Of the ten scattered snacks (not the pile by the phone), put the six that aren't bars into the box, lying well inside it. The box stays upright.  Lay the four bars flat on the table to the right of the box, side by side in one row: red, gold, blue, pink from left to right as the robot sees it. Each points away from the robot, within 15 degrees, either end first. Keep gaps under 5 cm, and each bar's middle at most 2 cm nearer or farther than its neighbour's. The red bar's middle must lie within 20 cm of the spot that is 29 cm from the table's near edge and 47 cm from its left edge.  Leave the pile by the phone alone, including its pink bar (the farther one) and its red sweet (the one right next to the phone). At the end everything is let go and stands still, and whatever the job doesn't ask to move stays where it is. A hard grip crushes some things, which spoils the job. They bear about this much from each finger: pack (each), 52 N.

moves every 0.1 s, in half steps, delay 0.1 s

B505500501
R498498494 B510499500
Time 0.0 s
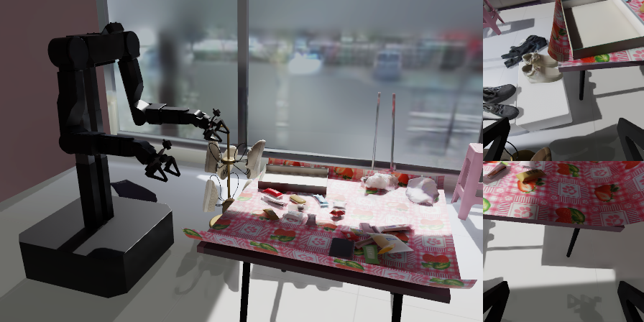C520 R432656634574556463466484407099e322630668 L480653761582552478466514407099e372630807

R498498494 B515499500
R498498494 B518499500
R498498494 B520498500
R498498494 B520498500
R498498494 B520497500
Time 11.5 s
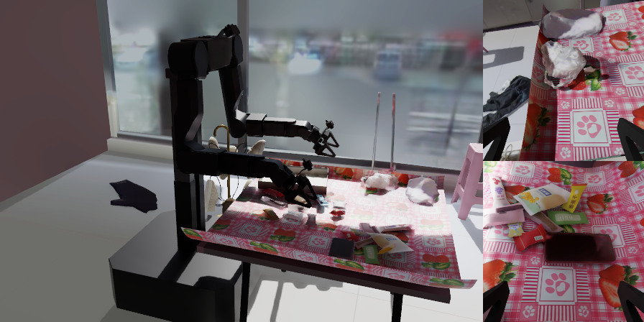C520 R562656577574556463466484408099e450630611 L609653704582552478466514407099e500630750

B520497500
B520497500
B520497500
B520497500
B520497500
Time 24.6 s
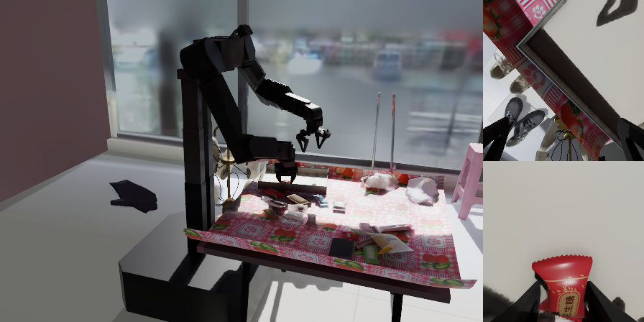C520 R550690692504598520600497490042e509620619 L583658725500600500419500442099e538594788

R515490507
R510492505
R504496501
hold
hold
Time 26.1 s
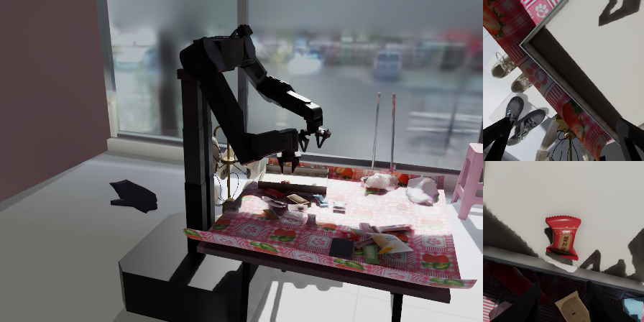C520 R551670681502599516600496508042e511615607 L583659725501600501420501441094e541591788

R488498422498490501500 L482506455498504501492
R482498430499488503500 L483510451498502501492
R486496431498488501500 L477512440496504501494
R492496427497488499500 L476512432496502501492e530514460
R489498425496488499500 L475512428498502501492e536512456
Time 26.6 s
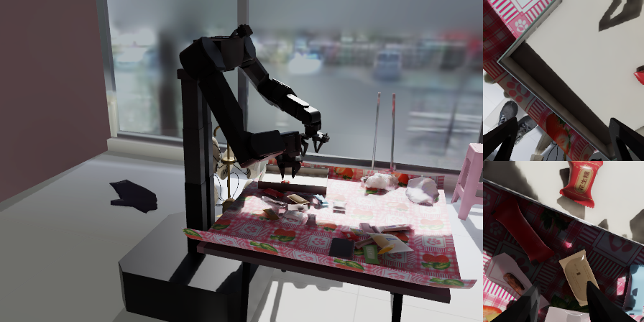C520 R548670663500599515598497519042e510609592 L579662714500600501420501440080e545594782

R489500425496490499500 L477512428498504501494
R489498425496488499500e490468446 L471516421496504501492
R488498424496488499500e490466446 L469518422499504503492
R491496425496488499500 L473516429499502503494e532514445
R489498425496488499500 L477516428e537508441
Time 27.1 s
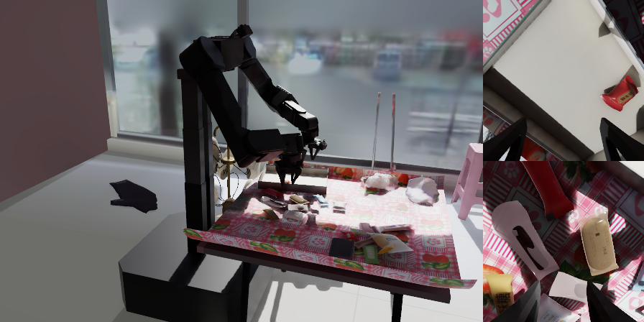C520 R546670644498599512595498531042e507602579 L572664695500600499419500441066e549601769

R486498424496488499500 L480518435
R487498426496490501500 L477522434
R488496424496490499500 L473524433
R489496425497488499500 L478524436e528506433
R486496429497488499500 L481522439e534498433
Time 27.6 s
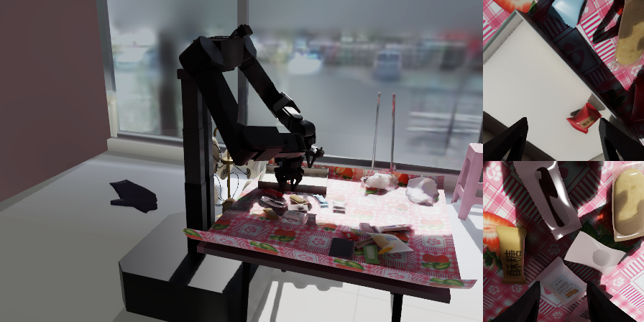C520 R544671628498599510591498541042e504595570 L567668680500600499419499441065e553606756

R487496426496488499500 L483520438
R485496427496488499500e498442458 L480522437
R485496427496488499500e499440460 L476526438
R485496420494486500500 L482526447e519498434
R481498426496488501500 L489528457e523490439
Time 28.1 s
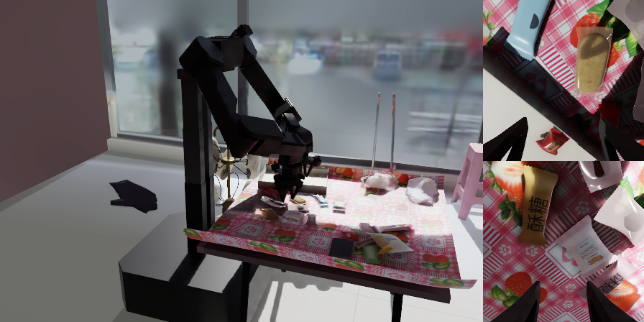C520 R542670610498600508586498550042e503583561 L560672664498600498419497441065e555609741

R480498431494488500500 L497526467505502496500
R481496428494488500500 L495534468
R483498434497486499500 L490542472
R485498444496490501500 L492540484506500500500e505496460
R483498451496492501500 L495538498506500500500e510492473
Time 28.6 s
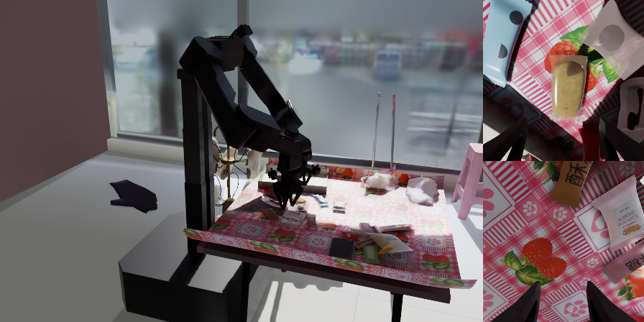C520 R540670593498600504580499560042e501574555 L558678655499600498419498442065e556610731

R489500462497490499500 L502530506506500498500
R484498461496492501500 L512522504505498496500
R486498467496494501500 L509520501
R491498480 L504516501
R492498482500496500500 L501510504
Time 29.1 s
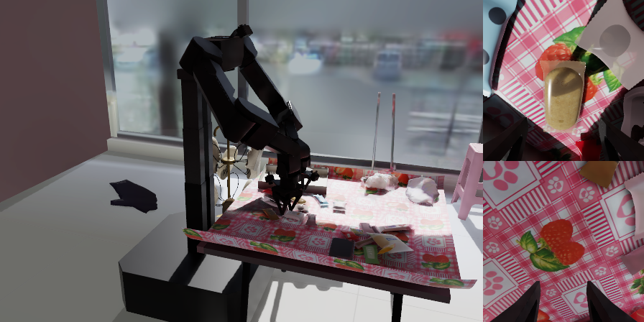C520 R539670587499600502576500565042e500569553 L559682654499600499419499442065e556610728

R492500482500494500500 L502508506e516484492
R490498478498496501500 L502508506e518482492
R490498478498496501500 L511504507502502495500
R490498478498494501500 L513502506
R491500480 L505506509
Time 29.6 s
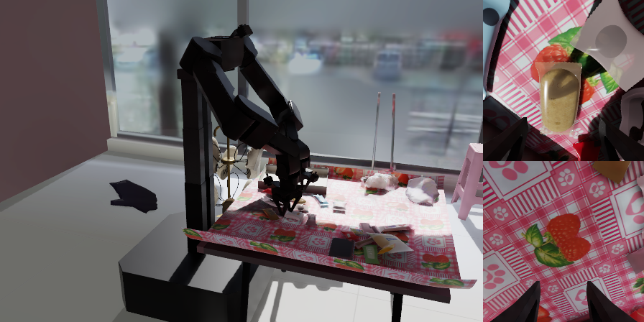C520 R538670583499600502571499570042e500567552 L558682654499600499418499442065e558609727

R492500488 L505504507
R493500492 L505502502
R494498494 L503500501
R494498494
R494498494
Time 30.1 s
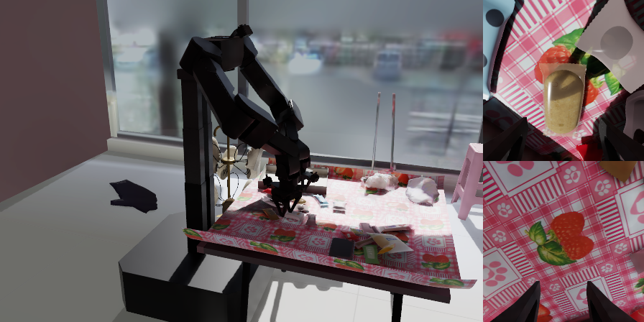C520 R538670583499600502571499571042e500566552 L558683655500600500418500442065e558608726

R494500494
R496500495
hold
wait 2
L501512502
L501522502
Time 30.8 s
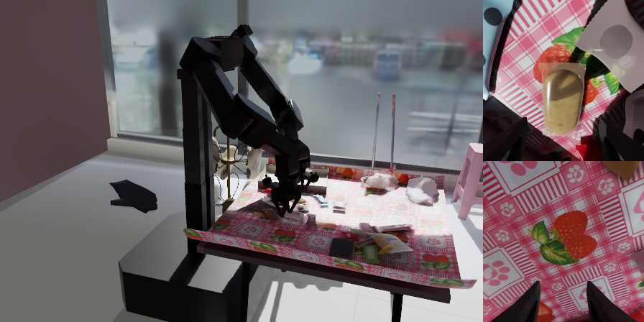C520 R537670582499600501571500570042e499566551 L559683654501600499418500442065e558608726

L498520505
L491520505
L487520500
L487522498
L482524496
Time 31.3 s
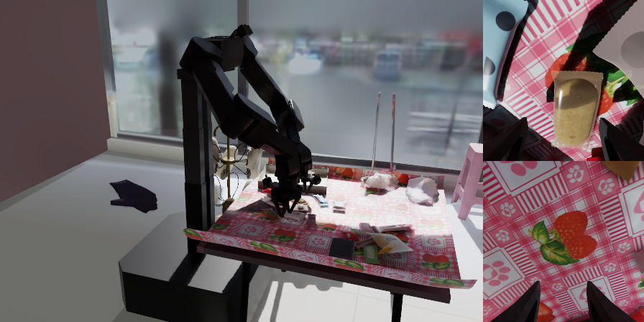C520 R537670582499600501571500570042e499566551 L562687656502600500419502441065e558608726

L477524495
L477520500
L475518502
L475518500502500506495
L474516498502502506495
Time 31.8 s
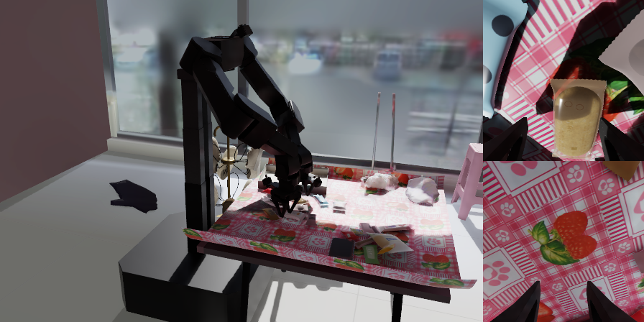C520 R537670582499600501571500570042e499566551 L563689656502600500419502441063e558609725

L473514497501502504492
L474512498499500504492
L476510498499502504492
L477510500499500504492
L478510499501500504492
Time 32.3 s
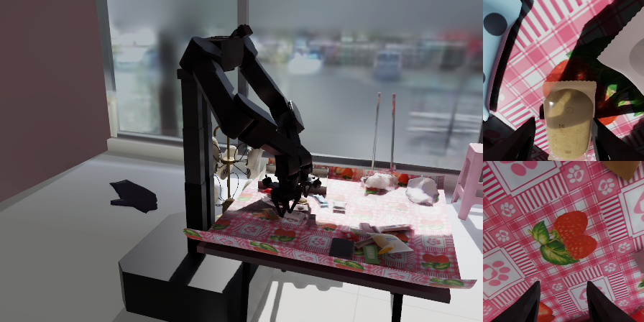C520 R537670582499600501571500570042e499566551 L561690655502600500419502442048e557609725

L482506498501500504492
L492500496498500501492
L499500498498500501492
L496500501501500502492
L499500503500500500495
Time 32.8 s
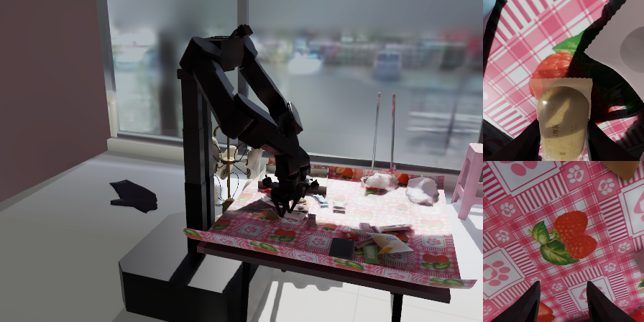C520 R537670582499600501571500570042e499566551 L559691655500600500418501442040e556610724

L498500501500500500495
L499500503500500500506
hold
hold
hold
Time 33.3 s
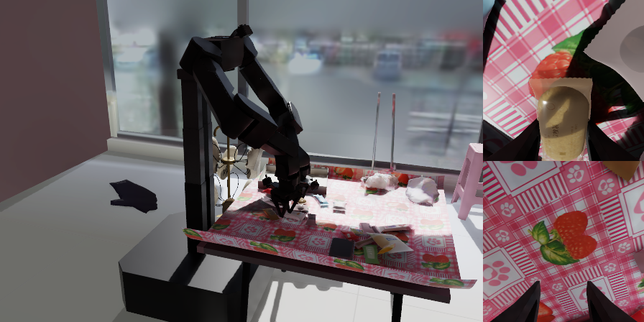C520 R537670582499600501571500570042e499566551 L559691655500600500418500442040e556610725

L498482501
L500464500
L501442497497508499500
L514430504497512497500
L530430519496522495500
L538434531495530493500
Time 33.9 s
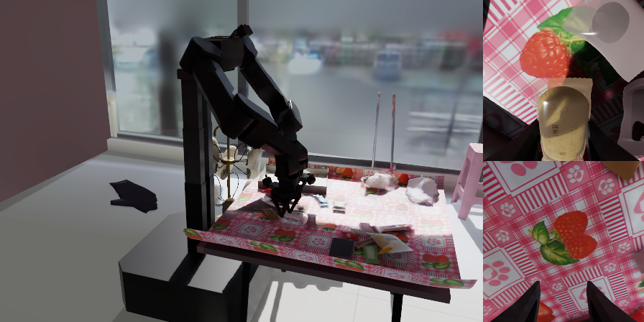C520 R537670582499600501571500570042e499566551 L556681657497600500414497449040e559607730

L539452552498530494500
L536466560498530494500
L534476562500530494500e537442553
L534480562501532496500e536440549
L538482561500532494500
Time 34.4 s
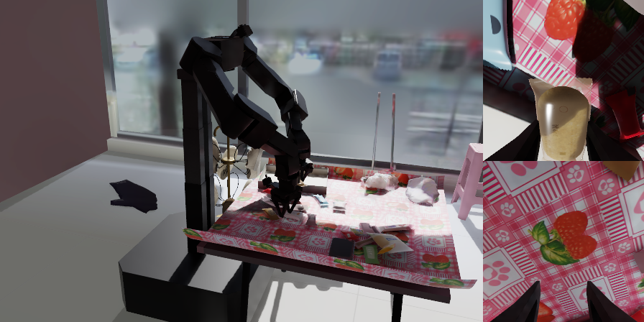C520 R537670582499600501571500570042e499566551 L560676671498600501403498475040e566597742

L539484563498528494500
L536490566501530496500
L539490565501530496500
L540500560501530496500
L542510560502528493500
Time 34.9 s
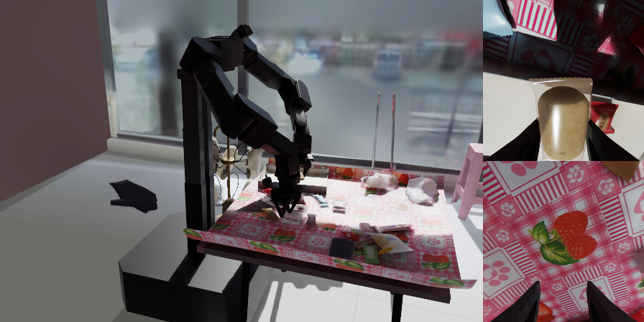C520 R537670582499600501571500570042e499566551 L564677685497600498400497504040e569589752

L536508543504514492500
L534516531504510494500
L532522519501516496500
L533526520502514495500
L532512512502506493500e503498497
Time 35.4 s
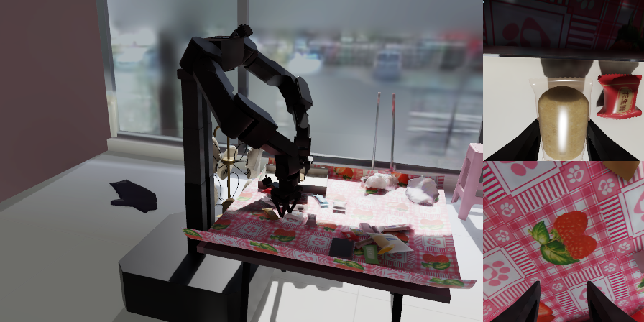C520 R537670582499600501571500570042e499566551 L566683694497600500402497519040e570586754

L528508501502502493500
L519510493
L514512491
L508514493
L507514495
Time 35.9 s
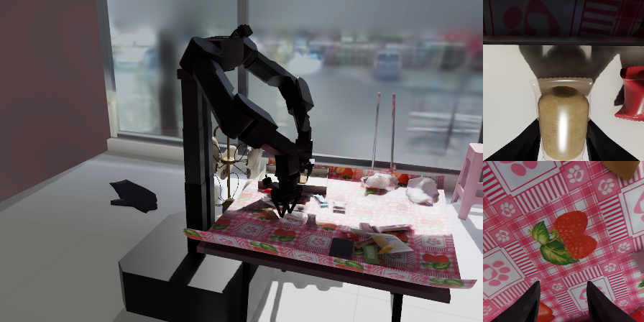C520 R537670582499600501571500570042e499566551 L568686694500600500402500520040e570587753

L508512497
L507514495
L504512494
L505506496500500500515
L507500495500500500515
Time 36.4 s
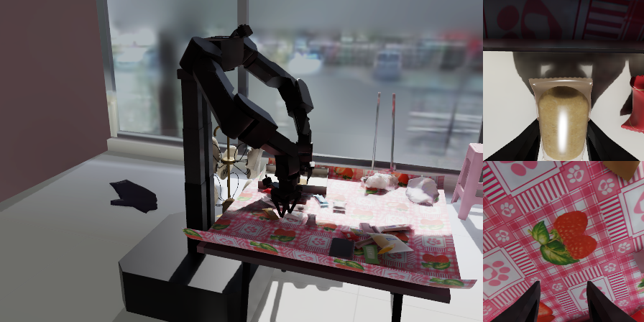C520 R537670582499600501571500570042e499566551 L569689694500600500402500520044e569588752

L508500497499500498510
L507500495
L505498496
L505498496
L505498496
L505498496
L506498498
L504498501
L504498499
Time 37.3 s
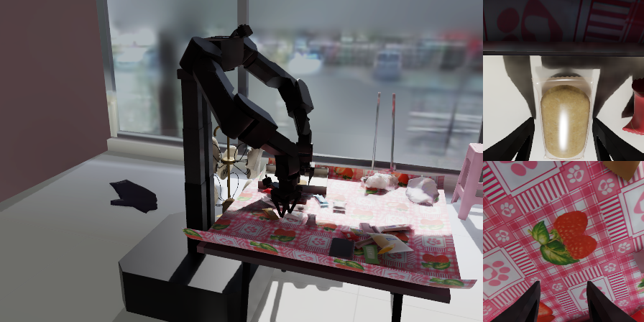C520 R537670582499600501571500570042e499566551 L569689694500600500402500520053e569588752

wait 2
L500482500
L500464500
L497442492498492501500
L500428487497482499500
L489432470495478498508
L471442449494476500508
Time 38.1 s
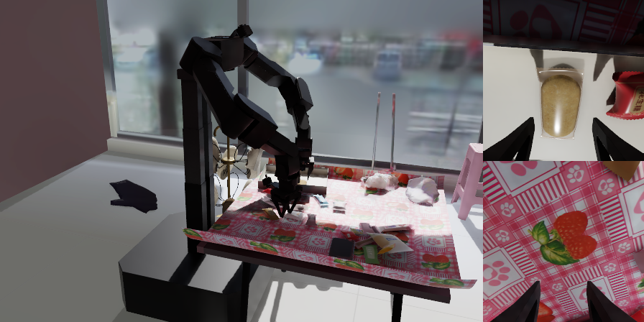C520 R537670582499600501571500570042e499566551 L568680692501600503400501509056e569588754

L466458450492484503500
L451478443493486505505
L438492439496480506505
L437494435494484506500e477550470
L439492434495484504505e476548466
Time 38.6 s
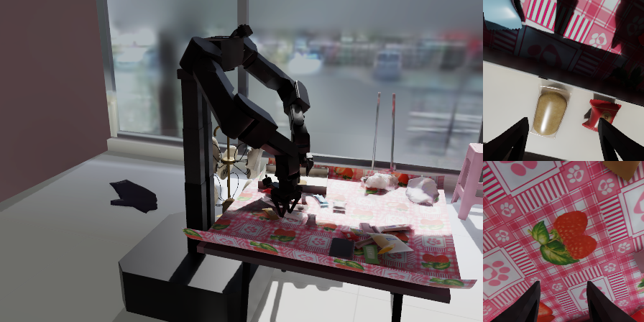C520 R537670582499600501571500570042e499566551 L560675679501600502401502488065e567594749

L447492438496478501500
L445492441495482504500
L442492438493484505500
L445494441495480504500
L449494444495482504500
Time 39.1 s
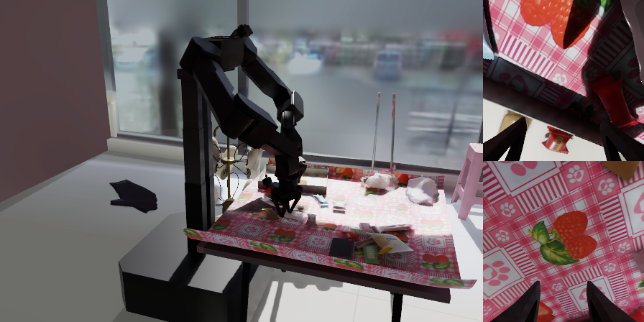C520 R537670582499600501571500570042e499566551 L551675667502600502405502470068e562602739

L447496440495482504500e485524439
L451500443499476503500e485520433
L453502451501484504500
L462506452499482503500
L465516468503476501500
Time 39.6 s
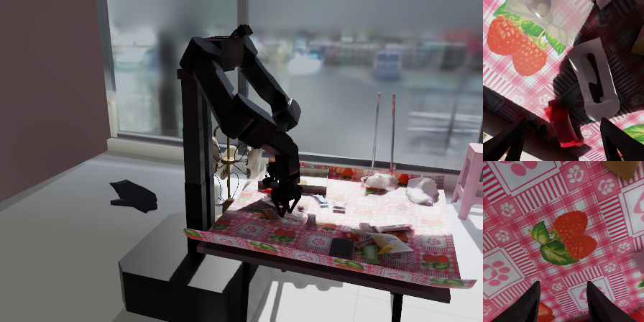C520 R537670582499600501571500570042e499566551 L541674653502600499412501453068e558608725

L463518479503482503500e482512462
L474516479499484504500e488506466
L487520488503486501500
L496518489502484499500
L488516489501486502500
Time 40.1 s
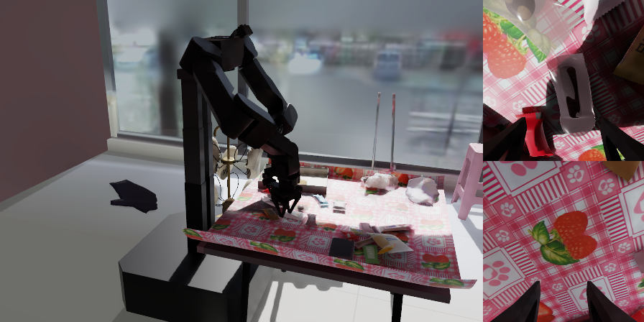C520 R537670582499600501571500570042e499566551 L537678648502600500420502440068e554612717

L483514495501490504500
L491514499501488502500e496502489
L495514498499486503500e497500491
L497514499500490500500
L497514499502486499500
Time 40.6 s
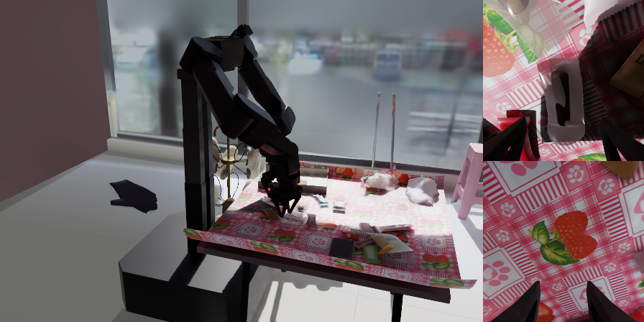C520 R537670582499600501571500570042e499566551 L535681646501600500426501432068e551613714

L492512501501490502500
L487508500499496504500
L495502504
hold
hold
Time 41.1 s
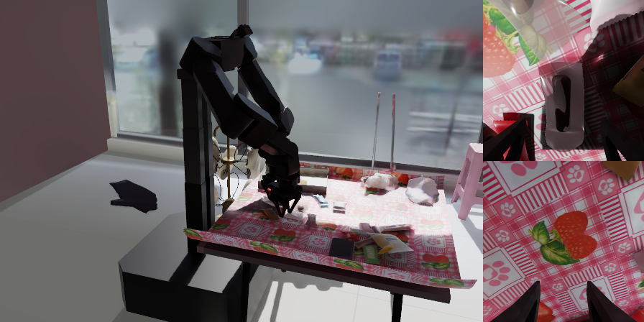C520 R537670582499600501571500570042e499566551 L535683646502600500429501430068e550614714

hold
L497502503
L495502504
L497502503
hold
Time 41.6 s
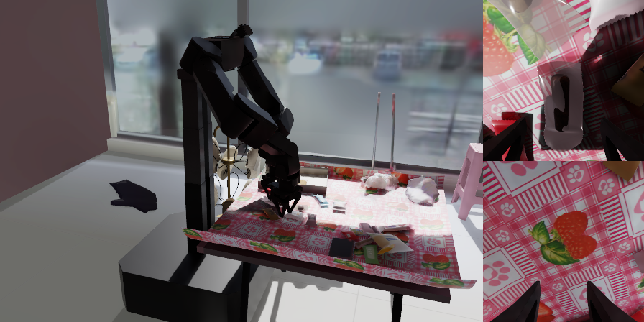C520 R537670582499600501571500570042e499566551 L534683646501600500429501429068e549615714

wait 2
L498512505500494500500
L495522510500490500500
L494522513503490501500
L496520508
L504516499
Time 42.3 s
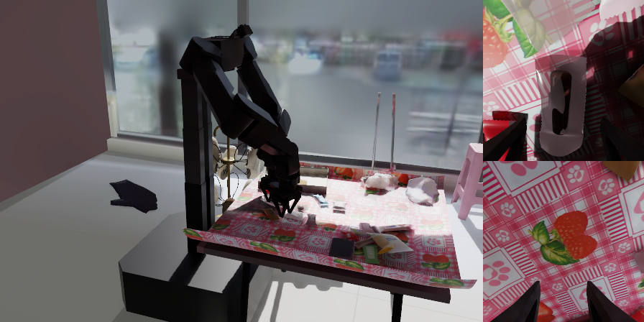C520 R537670582499600501571500570042e499566551 L533687648500600500433500425068e547617715

L502516499
L499514498
L498512494
L497508492
L495504493
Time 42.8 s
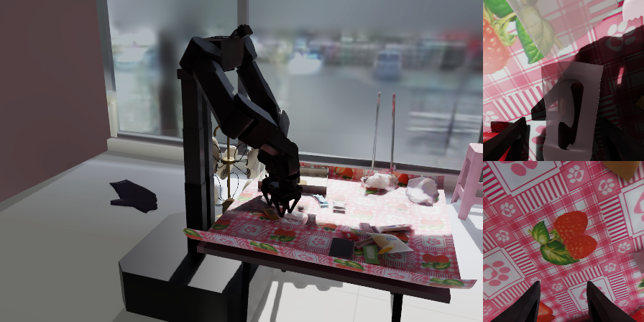C520 R537670582499600501571500570042e499566551 L534691649501600501434501425068e545618716

L495502493498502501495
L497502492498502501495
L498502494500500500492
L499500496500500500492
L499500496500500500492
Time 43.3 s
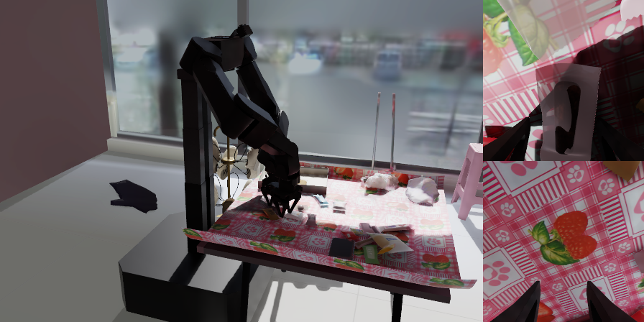C520 R537670582499600501571500570042e499566551 L534691648500600501433501426057e545618715

L501500497500500500492
L499500498500500500492
L501500497500500500492
L499500498500500500492
L502500499500500500492
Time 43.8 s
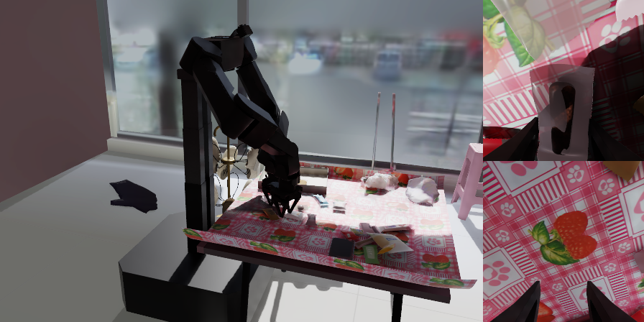C520 R537670582499600501571500570042e499566551 L533691648500600500433500426041e545618715

L502500499500500500492
L501500502502500499492
L503500501502500499495
L502500499499500498506
hold
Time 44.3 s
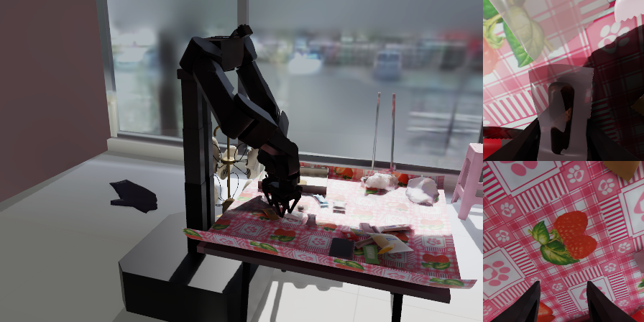C520 R537670582499600501571500570042e499566551 L533691648500600500433500426041e545618715

hold
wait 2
L500480500
L500462500
L503438497
L509420495495502498500
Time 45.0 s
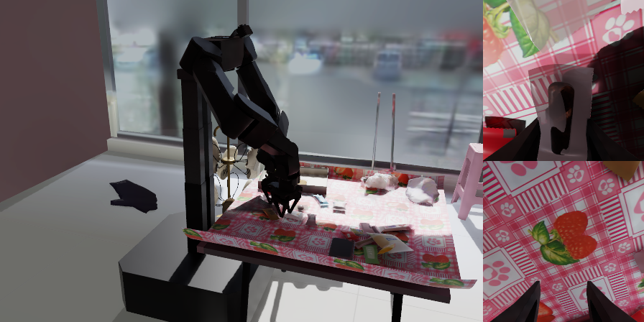C520 R537670582499600501571500570042e499566551 L532686649498600503436501423041e547616717

L538422523494500496500
L551432548495500498500
L559456566497498497500
L557472561495498498500
L546478547496496499500
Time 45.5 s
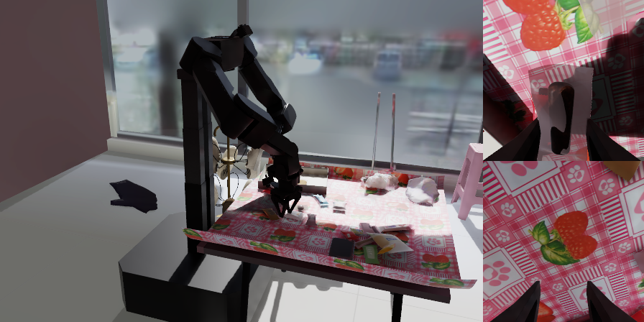C520 R537670582499600501571500570042e499566551 L541678660499600503437502422041e554611726

L546478547496496499500e529470558
L548480551495496498500e527466560
L556478550496498495500
L554480551497496497500
L553478549497496497500
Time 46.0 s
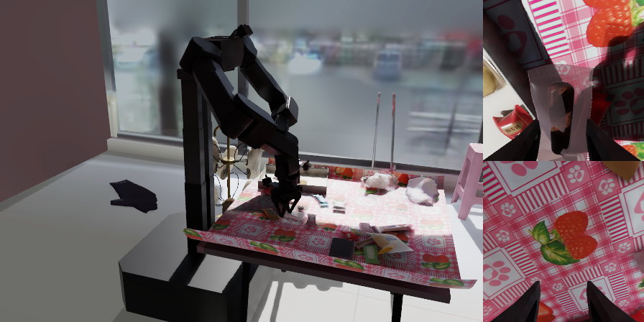C520 R537670582499600501571500570042e499566551 L551677674499600502441501419041e558606741

L549480549497496497500
L552480552497496497500
L552480552496496499500
L549480551497494497500
L551482554497494497500
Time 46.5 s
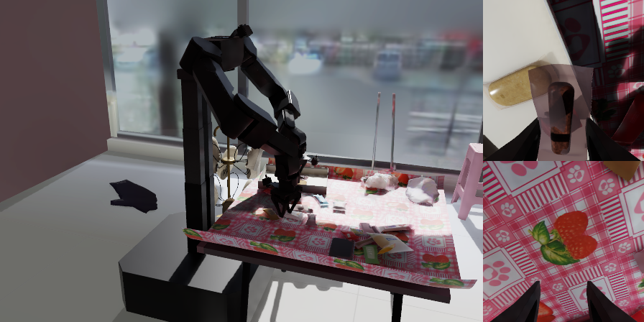C520 R537670582499600501571500570042e499566551 L562677688500600502444502417041e559601754

L546484552496496499500
L550486557499494498500
L550488559501494497500
L553490560499494498500
L551490561499492498500e489478546
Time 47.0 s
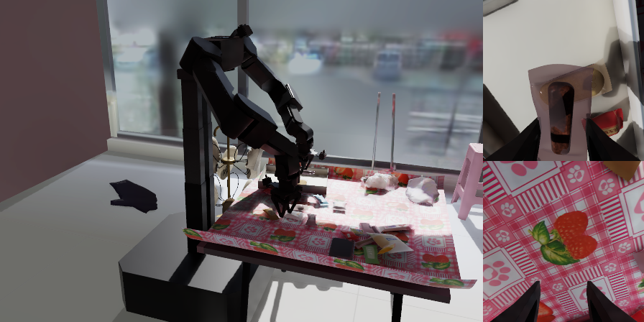C520 R537670582499600501571500570042e499566551 L571676699498600500446499416041e558595765

L555500566502490495500e485482543
L545514561501492497500
L527516552503494501500
L523522543502492499500
L518528528500494500500
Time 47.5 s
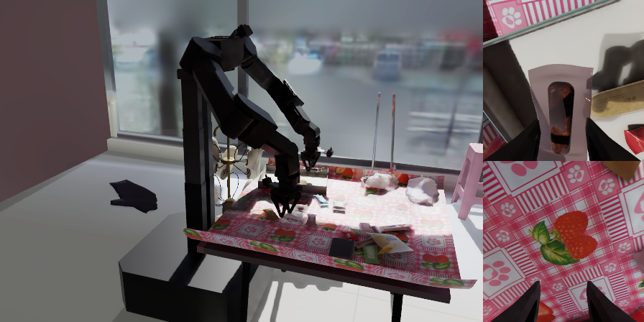C520 R537670582499600501571500570042e499566551 L581679711501600499451500413041e556592772

L509532525503494501500
L505518515
L499514498
L497514486
L493518487
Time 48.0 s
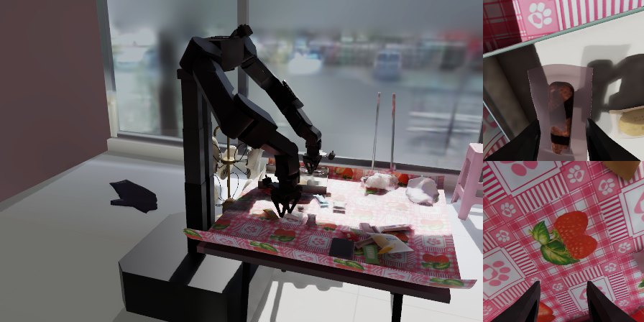C520 R537670582499600501571500570042e499566551 L583685716501600502453502412041e555593772

L493516492
L494512494
L495510493
L494512489
L494512489
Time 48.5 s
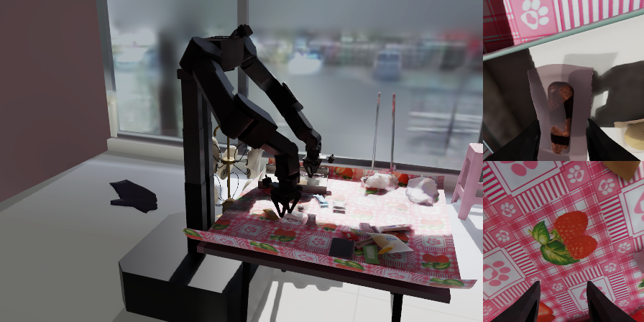C520 R537670582499600501571500570042e499566551 L584688716502600502453502412041e555595770

L492506490499500503515
L493500492499502503515
L492498490496502501510
L495496491
L494496494
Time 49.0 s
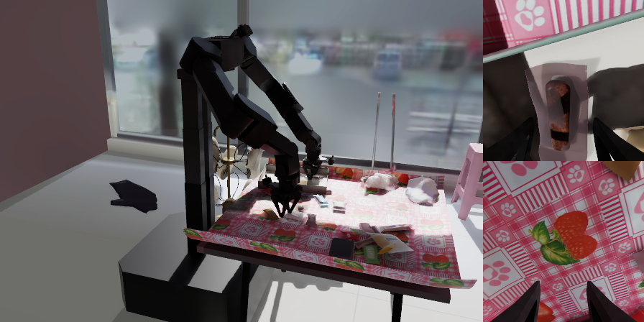C520 R537670582499600501571500570042e499566551 L583690716501600501453502412054e555596769

L494496494
L495496493
L498496494
L498496494
L498496494
L499498496
hold
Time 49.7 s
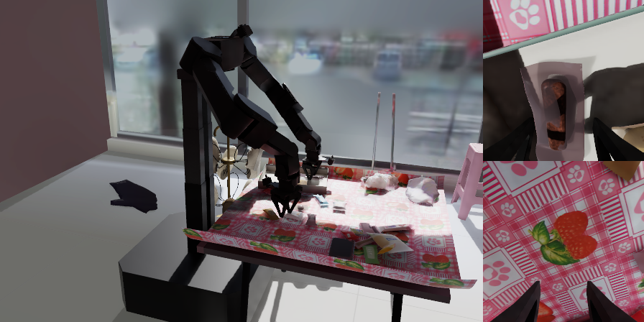C520 R537670582499600501571500570042e499566551 L583690715501600501453501412054e555596770

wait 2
L500480500
L500460500
L504440488499500498508
L517428488500498494509
L530436458497498492516
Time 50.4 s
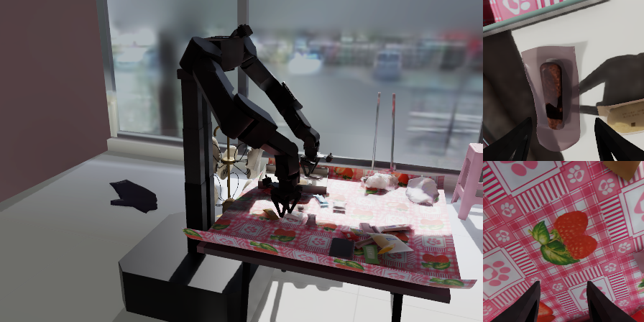C520 R537670582499600501571500570042e499566551 L579683714498600501455500411061e555595770

L540446431495500491512
L536460428495500491507
L525474415495500493512
L526482417497500492511
L531488419497500492507
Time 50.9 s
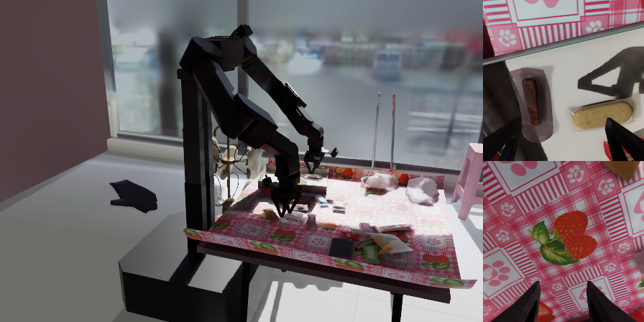C520 R537670582499600501571500570042e499566551 L584675696502600498457499410083e559596761

L532494427500498494512e516520435
L532498434502498495511e513518434
L529498431499496496506
L534494429500496494500
L541490430501494491500
